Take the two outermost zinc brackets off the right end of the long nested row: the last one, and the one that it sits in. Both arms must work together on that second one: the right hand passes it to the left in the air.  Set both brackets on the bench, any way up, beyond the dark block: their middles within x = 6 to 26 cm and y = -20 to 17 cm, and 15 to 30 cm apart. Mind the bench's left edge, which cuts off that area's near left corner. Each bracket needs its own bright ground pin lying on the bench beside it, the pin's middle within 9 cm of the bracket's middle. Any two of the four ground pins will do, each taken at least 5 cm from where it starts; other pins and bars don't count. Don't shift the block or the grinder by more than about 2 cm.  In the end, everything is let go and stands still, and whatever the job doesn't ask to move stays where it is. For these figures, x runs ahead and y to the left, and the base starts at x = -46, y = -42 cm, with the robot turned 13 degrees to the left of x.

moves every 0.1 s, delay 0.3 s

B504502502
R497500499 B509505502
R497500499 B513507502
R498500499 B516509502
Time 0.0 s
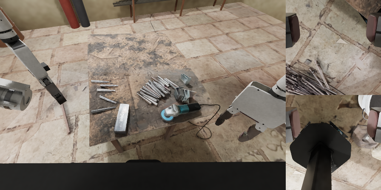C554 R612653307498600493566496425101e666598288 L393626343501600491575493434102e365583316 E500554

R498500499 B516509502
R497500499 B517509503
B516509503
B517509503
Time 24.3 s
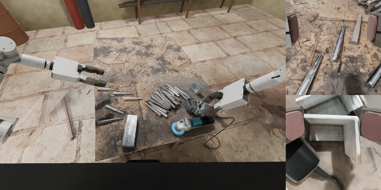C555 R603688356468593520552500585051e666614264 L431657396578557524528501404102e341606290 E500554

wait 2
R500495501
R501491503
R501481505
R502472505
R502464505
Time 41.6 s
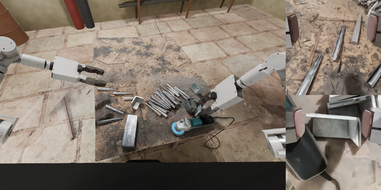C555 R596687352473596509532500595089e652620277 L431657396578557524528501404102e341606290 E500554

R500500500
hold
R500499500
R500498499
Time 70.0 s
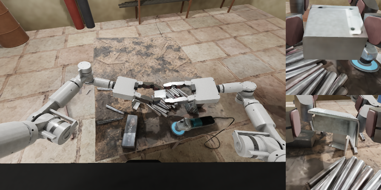C555 R536656361402521505505499600101e628635276 L525659362598518488490488401063e394622300 E500554

R500500500
hold
R504499500 L495500501501500501490
R507498500 L490501502
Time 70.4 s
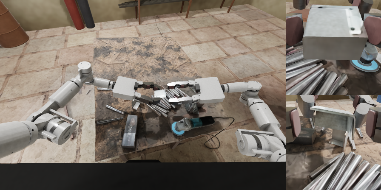C555 R540655362403522506506499600101e631634277 L525659362598518488490488401063e393622300 E500554

R515496499 L476503506501499504490
R522495499 L465503509501498506490
R524495500 L456504511502498507490
R524495499 L449506513503499509490
R517497500 L447506514503498509490
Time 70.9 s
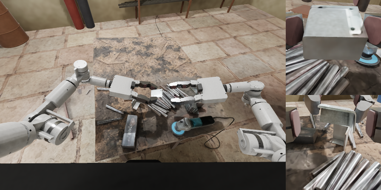C555 R545654361402521505505500600101e633633277 L515659365597523490492490401063e387622299 E500554

R511498500 L446506515503498509490
R505498500 L447510513503498509490
L447511514502498509490
L449515513502498508490
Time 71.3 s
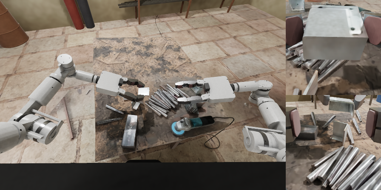C555 R552653361402521505505500600101e637631277 L493663370593535493495493400063e375620299 E500554

L449517515503498508490
L451519513502498509490
L451519513502498509490
L453521512503499508490
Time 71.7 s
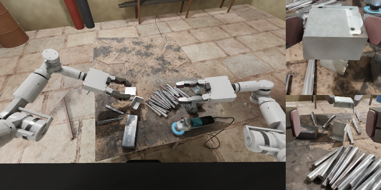C555 R553652361402521505506500600101e637630277 L472669376588547497499496400063e366616299 E500554

L457521511502499507490
L471526508501498504490
L486529504500499502490
L494524500
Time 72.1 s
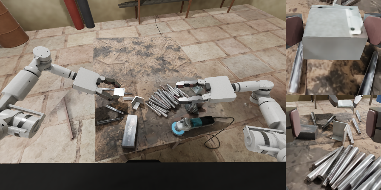C555 R553652361402521505506500600101e637630277 L452679381582558501501500400063e361612300 E500554

L499515501
L501507501
hold
hold
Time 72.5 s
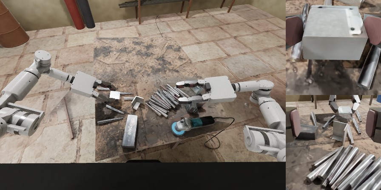C555 R553652361402521505506500600101e637630277 L446689382580559502502500400063e361611301 E500554

hold
L502503501
L504507501
L505510502
L506512502
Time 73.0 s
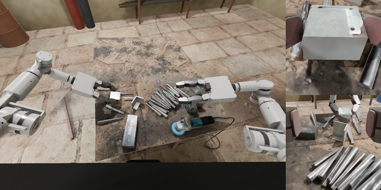C555 R553652361402521505506500600101e637630277 L447690383580559502502500400063e362610301 E500554

L505510502
L502509501
L501507500
L500506500e501501499
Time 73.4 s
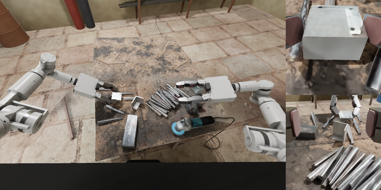C555 R553652361402521505506500600101e637630277 L449694383580559502502500400063e365610303 E500554

L500504500
Le499503497
hold
hold
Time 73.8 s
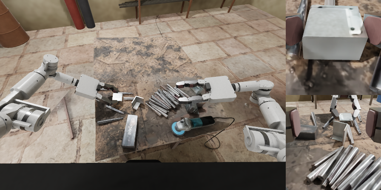C555 R553652361402521505506500600101e637630277 L449696384581559502502501400063e367609304 E500554

L499499499
L498498499
L498497500500500500515
L498496500501500500515
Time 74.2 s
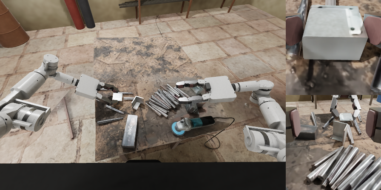C555 R553652361402521505506500600101e637630277 L449696384581559502502500400063e367609304 E500554

L497494500501500500536e495503495
L496493499500500500525
L491481499500500500513
L486470499500500500505
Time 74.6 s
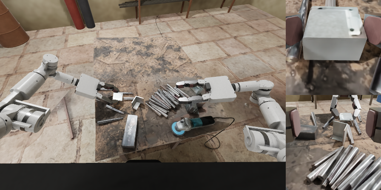C555 R553652361402521505506500600101e637630277 L449694384581559502502501400086e365610303 E500554

L483463500
L482459501500500500506
L483464501501500500505
L486469501
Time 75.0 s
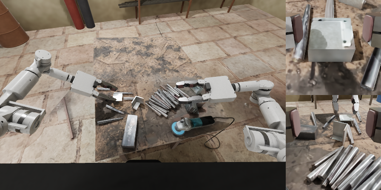C555 R553652361402521505506500600101e637630277 L444683383581559502502500400098e360609301 E500554

L491480500
L494488501
L497494500
L499498500
